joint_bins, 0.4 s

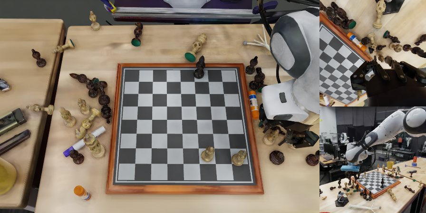R joints 7 24 10 -106 -5 130 64, 614 178 45, -1 0 -100, 70 71 -1, 40. Camera 862 -104 693, -45 0 -89, 0 100 -1

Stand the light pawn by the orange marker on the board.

128 129 128 128 128 128 128 120
